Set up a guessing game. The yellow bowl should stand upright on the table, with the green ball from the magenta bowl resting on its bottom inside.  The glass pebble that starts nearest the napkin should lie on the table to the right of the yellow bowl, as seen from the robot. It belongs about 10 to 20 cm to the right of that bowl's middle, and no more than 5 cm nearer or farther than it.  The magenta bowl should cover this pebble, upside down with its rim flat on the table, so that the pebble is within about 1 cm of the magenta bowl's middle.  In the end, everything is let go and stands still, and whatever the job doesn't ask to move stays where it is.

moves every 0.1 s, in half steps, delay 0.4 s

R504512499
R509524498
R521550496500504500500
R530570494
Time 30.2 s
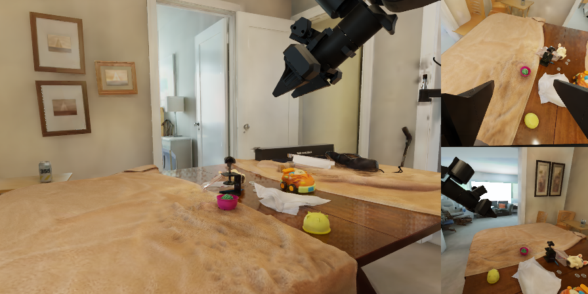C506 R534492401438562548560498580087

R537596489500506502500
R543606490500508502500
R545612489500508502500
R547610491500508500500
R545610491500508500500
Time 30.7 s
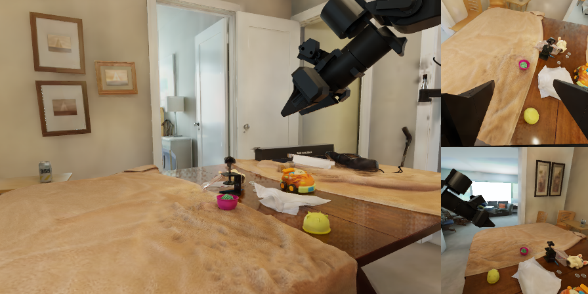C506 R539504400440563549562498579086

R545612491500508502500
R545612491500508502500
R547610491500510500500
R541600490500510500500
R534586492500508502500
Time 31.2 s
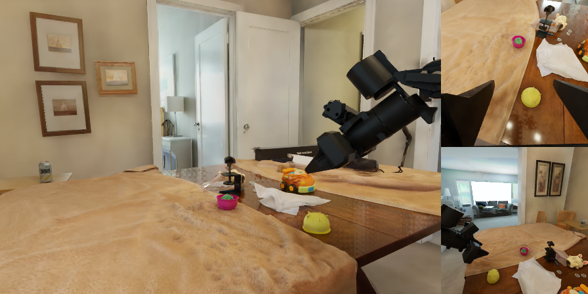C506 R552534397443563553568499573086

R525558497500506502500
R517538497
R507516497
R502504500
hold
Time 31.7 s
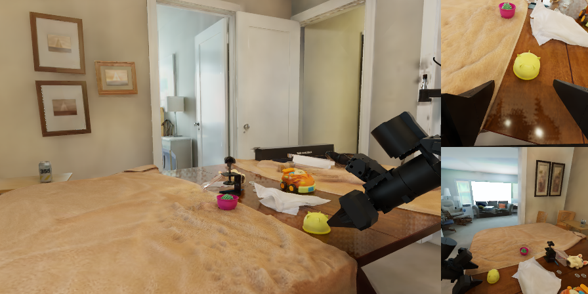C506 R561556394447563557573499569086

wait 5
R495502505502502502500
R490504510504502503500
R481508525509502508500
R475512536514502511500
R469514545517502516494
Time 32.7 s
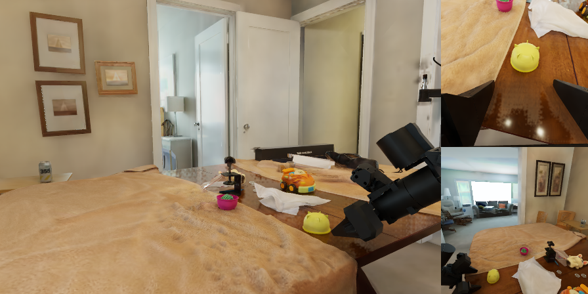C506 R563559394447562557573500568086

R464516548517502516494
R469512543516502513500
R471508535512500513500
R482508521507500507500
R491506513504502503500
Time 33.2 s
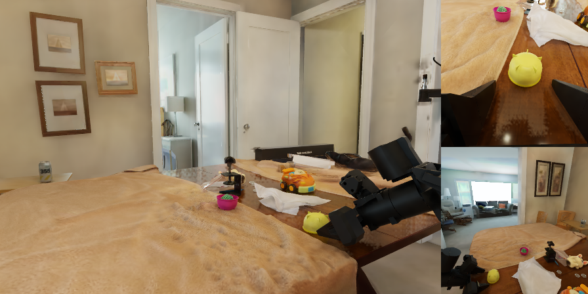C506 R557562402443552564575500567080

R497504504
R500504500
R502504498
R502504498
R502504500
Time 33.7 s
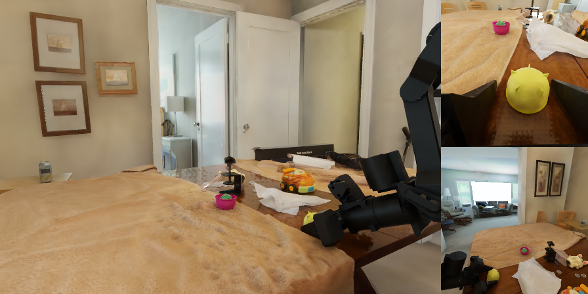C506 R551563409439541568575500566080

R502506500
hold
R500502498500500500468
R502506498500500500468
R504504501500500500481
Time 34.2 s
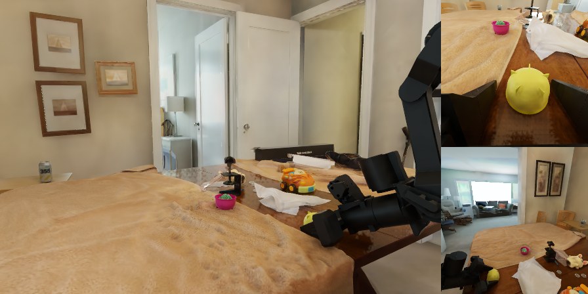C506 R551563409440541568575500566080

R504506499
R504504499
R502504498
R502504498498502498506
R502504498
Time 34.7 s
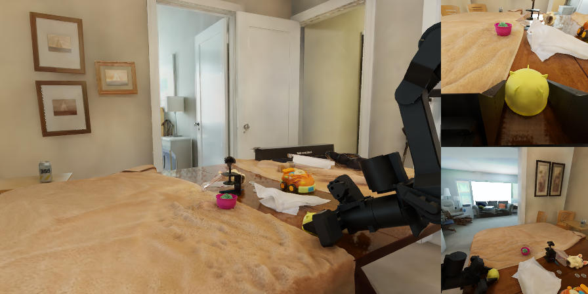C506 R551563409438539568574500567052

R502504498
R505506497
R502504498
R504496499497498493500
R504486499496498487500
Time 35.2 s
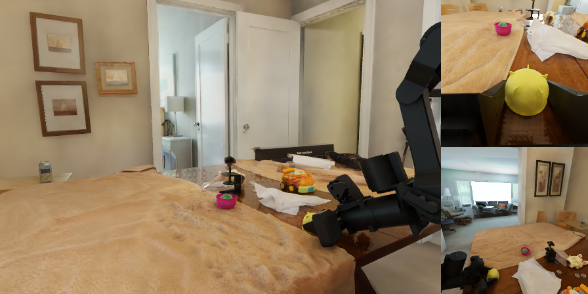C506 R551563409439540568575500567052

R504466501503490472500
R502452500510484461500
R506448501521472445500
R506448501531462437500
R506456501542452431500
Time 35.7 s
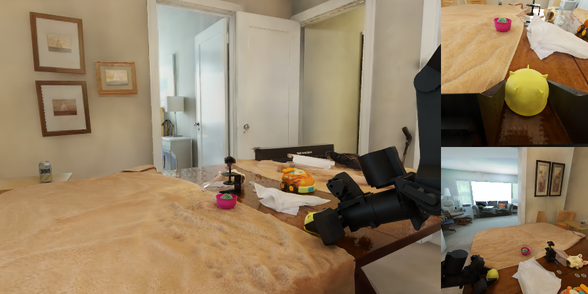C506 R552562409441546567574496568052

R506464501547448430500
R505470503550444432500
R504478503550442432500
R504486503554440433500
R504492501556440436500
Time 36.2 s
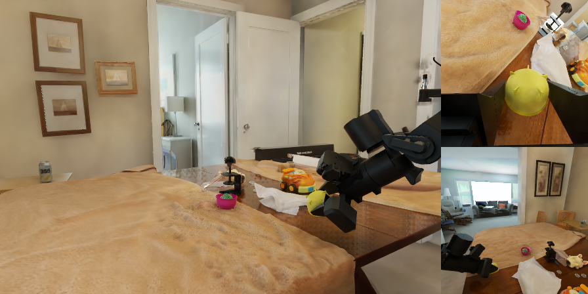C506 R553551409448559562535449578052

R504496503556440436500
R504498503556440436500
R504504503558440436500
R506510501557440438500
R504518501557442438500
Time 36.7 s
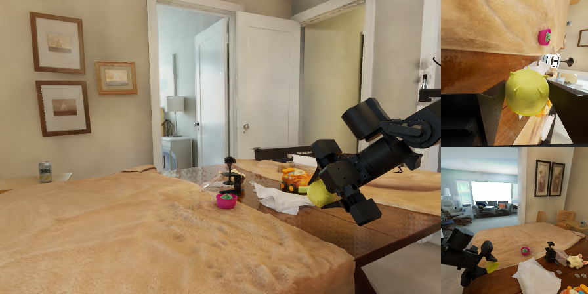C506 R554547410451561562452422539052

R502522500559442438500
R500526500554446443500
R500526500551450449500
R500530500538464463500
R502530500527476475500
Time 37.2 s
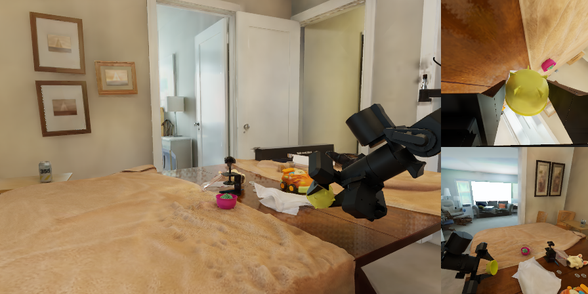C506 R555550410450559564415453476052

R500528500513490488500
R500524500507496497500
R500516500
R500510500
R498504500500500500528
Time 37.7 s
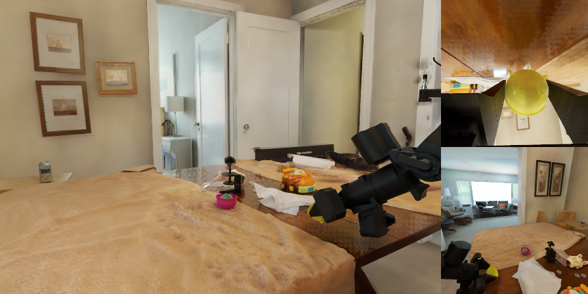C506 R556557410447555565421496439052

R500502500500500500528
R500500500500500500517
hold
hold
hold
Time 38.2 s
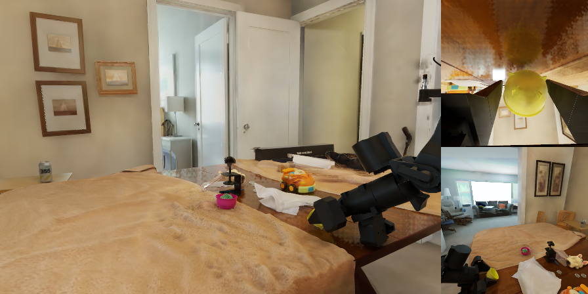C506 R555560410447554565421497438072

hold
hold
R498486502498500500500
R495474505495500497500
R483452513488498489500
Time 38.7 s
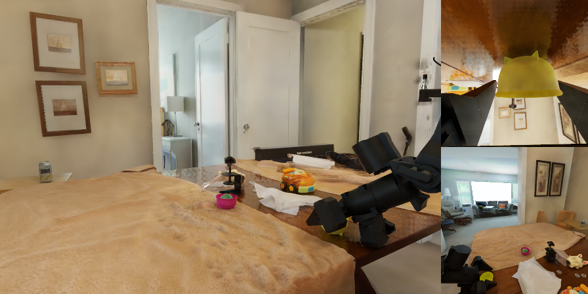C506 R556560410447554565421498438080

R474434519483498484500
R447428528478494479495
R428436535472490476495
R404456542471488474492
R391478546471486474495
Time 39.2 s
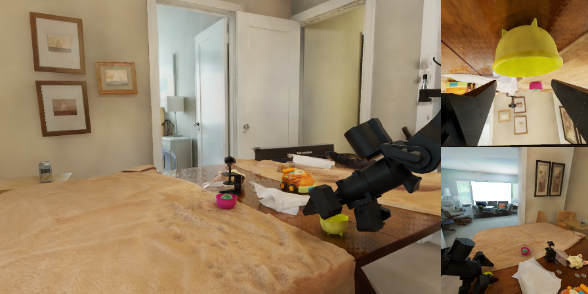C506 R553554412449560562422497438080

R384492548473488474492
R384500552473490472492
R397506547476492475492
R410508543482492478492
R439506529487496485492
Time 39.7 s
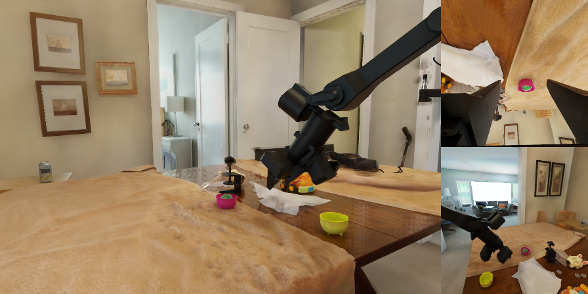C506 R529543423462584538428498431062

R460506519490498490492
R482502509497500495495
R495500503500500498493
R500500500500500500492
hold
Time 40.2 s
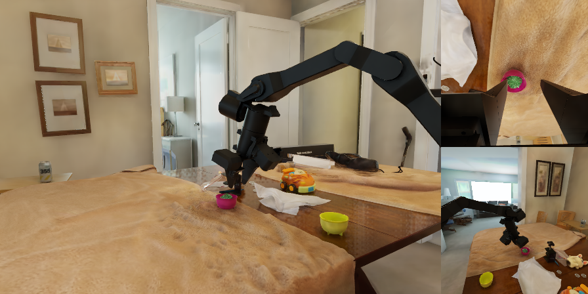C506 R510546432474594523432499427044

hold
hold
hold
hold
hold
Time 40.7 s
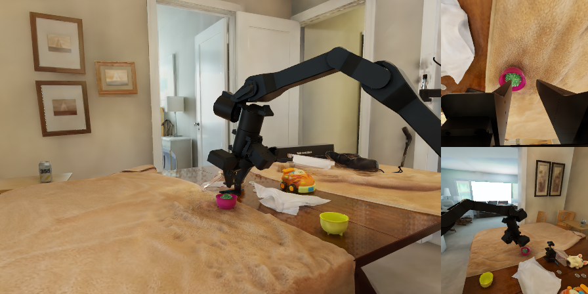C506 R508546433476595522432499427034

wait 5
R498504512502500502500
R493506525505502505500
R488520538507504507500
R483530546508504510500
R480544537505502507500
R482552529504502503500
R487542516
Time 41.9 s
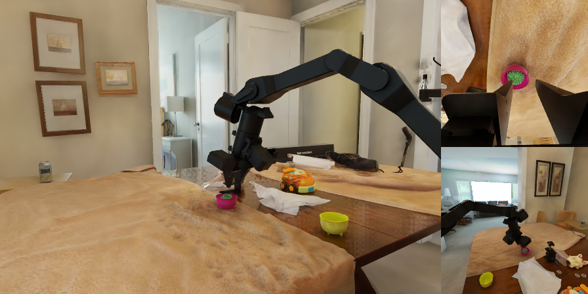C506 R507547437473593525430499428033

R492530509
R497518505
R499516504
R500510502
R502508498
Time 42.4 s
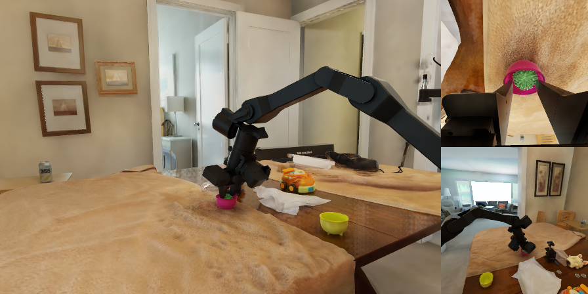C506 R504557443470591528429499429033

R502508500
R504508501
R504506501
R504508501
R504508499
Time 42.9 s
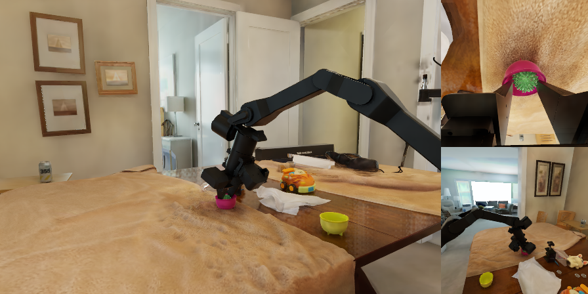C506 R503558443469591528430498429033

R504508499
R504510499498500498484
R502508500498500498484
R504508501500500498494
R506508501500500498495
R505508503500502498495
R504510501498502498495
R504506501498500498505
R504508501
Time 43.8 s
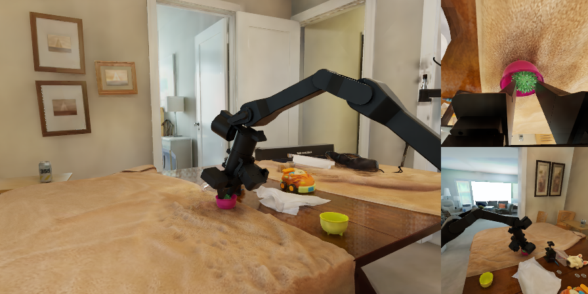C506 R502558443469591528430498429023

R505506503
R504506501
R504506501
R506498499
R509488498
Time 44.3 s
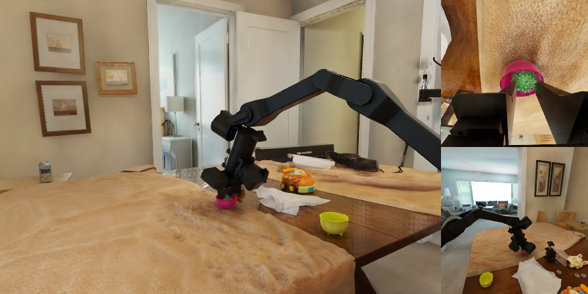C506 R502558443469591528430498429023

R516472491
R522454484
R543450468500502500500
R562456457498502498500
R585476441497504495500
R603488433497506495500
R614500427495506495500
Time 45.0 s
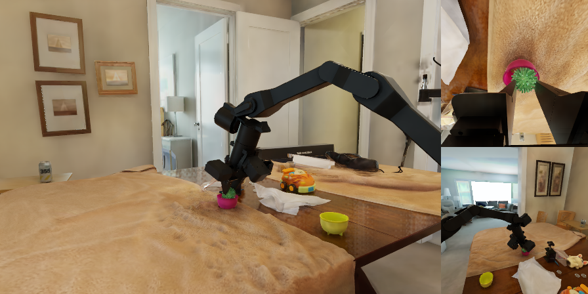C506 R507552441471591528430499429023

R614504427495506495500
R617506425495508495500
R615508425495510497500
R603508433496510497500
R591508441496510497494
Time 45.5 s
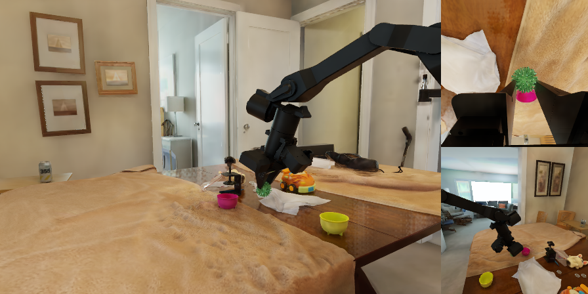C506 R530546426475593526426499432023

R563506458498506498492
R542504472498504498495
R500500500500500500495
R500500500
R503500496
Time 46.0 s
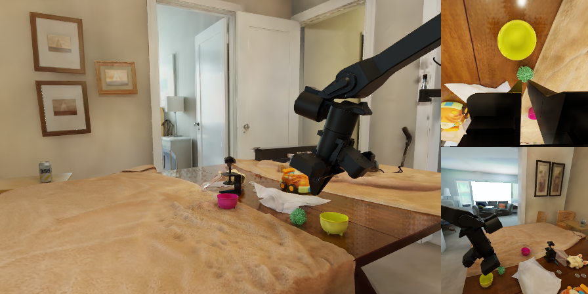C506 R555546409479595525421499438008

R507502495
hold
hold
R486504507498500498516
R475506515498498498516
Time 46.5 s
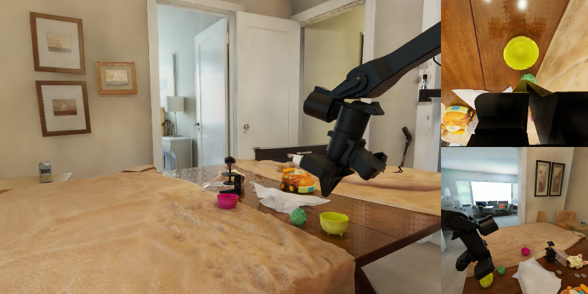C506 R558546407480595525421499439000

R456510526496494497538
R444512534496494497526
R451510529496496497531
R463510523498498498513
R481506513498500498507
R493502505
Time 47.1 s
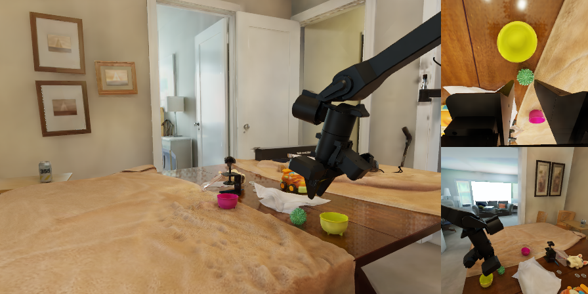C506 R552548411481595523422499437038

hold
hold
hold
hold
R500512502
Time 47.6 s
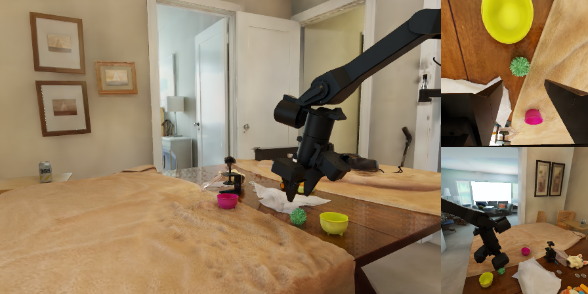C506 R545550415482596521424499436060

R499522504
R497540505
R494548509
R496548507
R499540506
R497526504
R500516502
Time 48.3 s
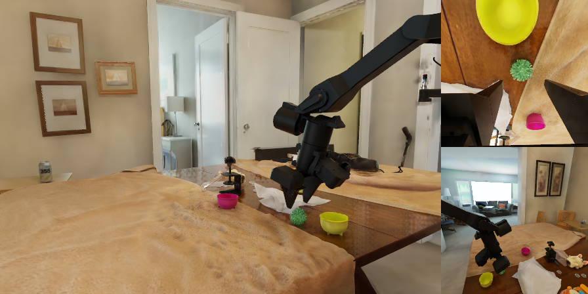C506 R545555416482596521423500436060

R500506500
R500504498
hold
hold
R500502498500500500460
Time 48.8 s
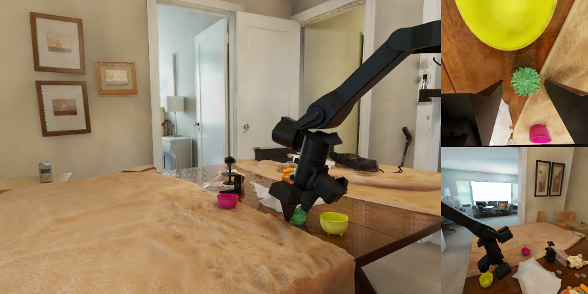C506 R545562417482596521423500436060

R500502498500500500460
R500500500500500500473
R500500500500500500493
R500500500500500500494
R500500500500500500494
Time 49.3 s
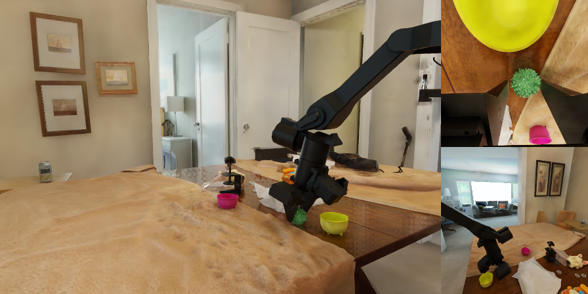C506 R545563417482596521423500436035

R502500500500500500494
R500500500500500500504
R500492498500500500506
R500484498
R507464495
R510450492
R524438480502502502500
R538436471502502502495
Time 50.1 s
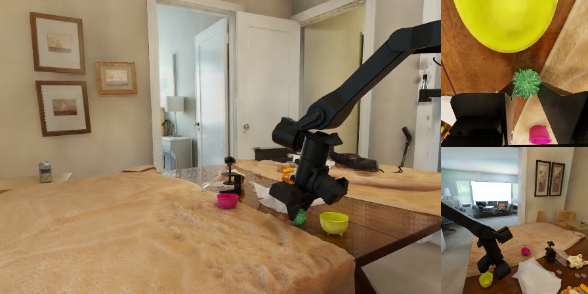C506 R545562416482596521423500436024

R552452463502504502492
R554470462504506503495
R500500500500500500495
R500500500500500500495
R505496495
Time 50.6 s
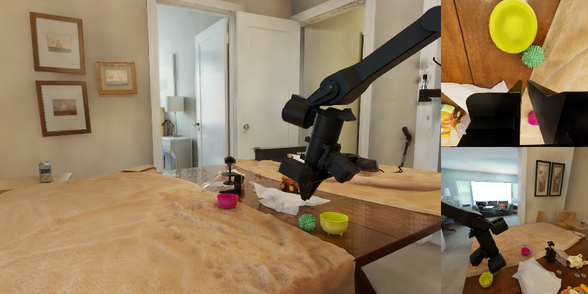C506 R550549412481595523422500437008

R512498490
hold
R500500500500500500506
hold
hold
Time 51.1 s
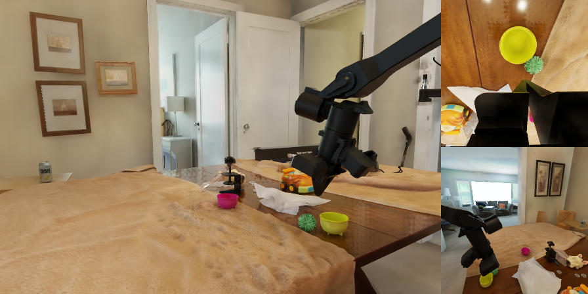C506 R555546409481595524421500438000

R500502500496510501514
R498502500493520503506
R494502499486544507500
R490504498480562510500
R490506498473582511518
R489506496471592511516
R489506496474598509514
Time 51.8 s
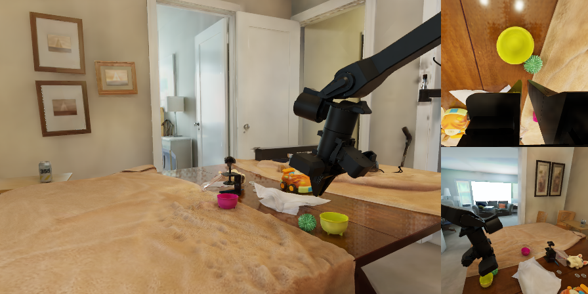C506 R554547409482596523416496446004

R488506498476598507507
R488506498477598504514
R488506498477598502508
R489506496480600500513
R488506498482600498507
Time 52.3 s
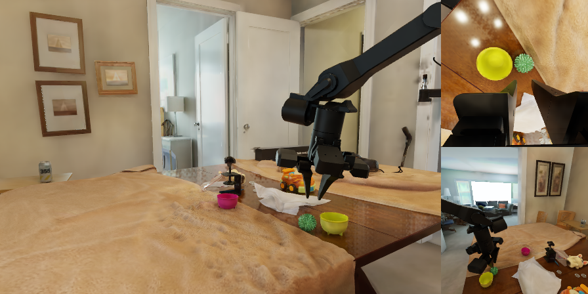C506 R552548408488598514403486520025

R488508498484598497513
R491512496487596495507
R492522498491580496509
R492532498493562496500
R496544499495534497500
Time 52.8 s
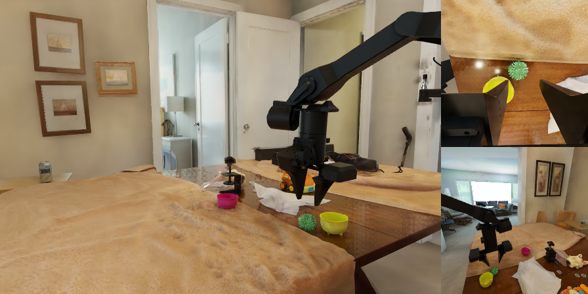C506 R549550407497600504453495588046

R500550500496518497500
R500544500498506498500
R498534498
R498522500
R500514500
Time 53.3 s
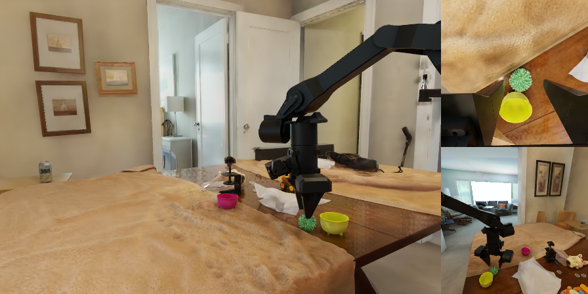C506 R548558406503600499506501600057

R502508500
hold
hold
hold
hold
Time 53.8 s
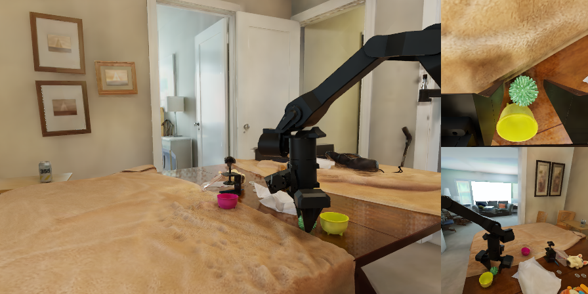C506 R548564406503600498507501600057

R502498498500502500493
R505500497500502500493
R507500495
R505498497500500500495
R502498498500500500493
R502498498500500500477
R500500500500500500476
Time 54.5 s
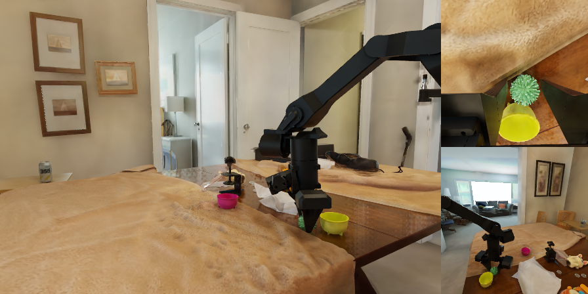C506 R548564406503600498508502600050

R500500500500500500488
R500500500500500500495
R500500500500500500495
R500500500500500502495
R500492500500500500505
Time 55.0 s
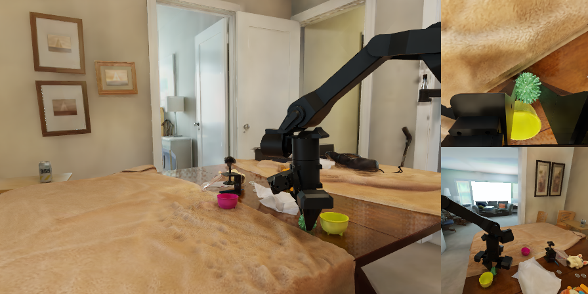C506 R549564405503600498508502600025

R500484500
R500466502
R500452500
R508446500
R517448495502504502500
R536466493500508500500
R549480489500510500500
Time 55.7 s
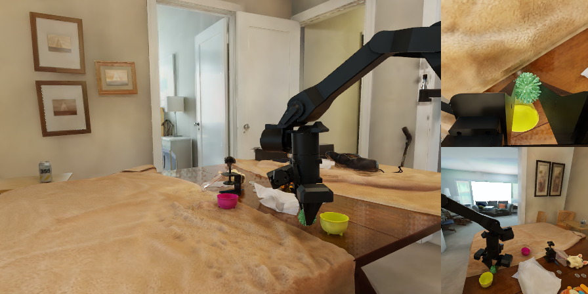C506 R549560405503600498508502600025

R553498490500512500500
R549510489500512500500
R534522492500508500500
R519528496
R507532497
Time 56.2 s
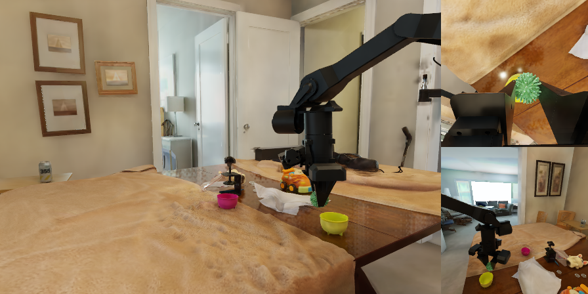C506 R558550404503600498514501599025

R502530500
R500520502
R500514500
R500506500
hold
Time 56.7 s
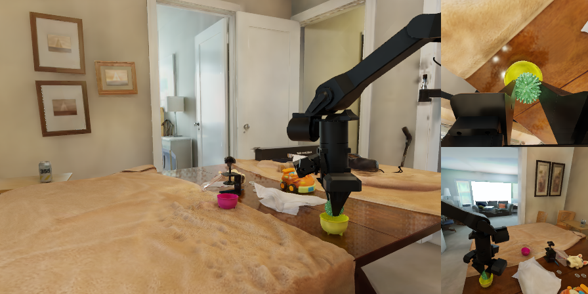C506 R562556403502600499518501598025

hold
hold
R502504498500500500516
R503506496500500500516
R503506496500500500508
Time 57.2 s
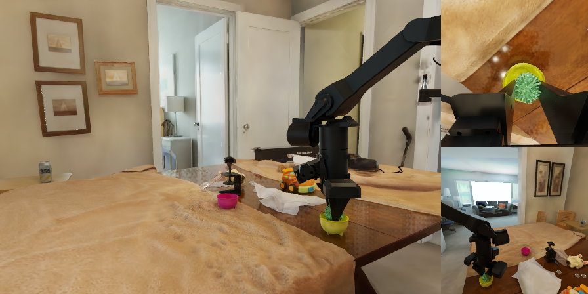C506 R562558403502600499518501598025

hold
hold
hold
hold
R500492500
R500482498
